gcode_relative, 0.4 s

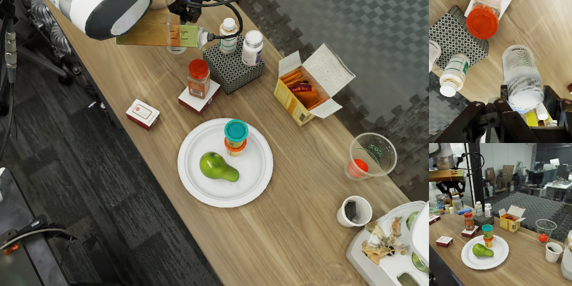R 676 274 219, 22 26 -94, -80 60 -2, 40. Camera 468 -210 833, 20 32 -93, 84 -54 0

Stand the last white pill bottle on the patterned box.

G91 G1 X31.7 Y-27.1 Z15.2 A0.4 B0.0 C-2.8 S0.5
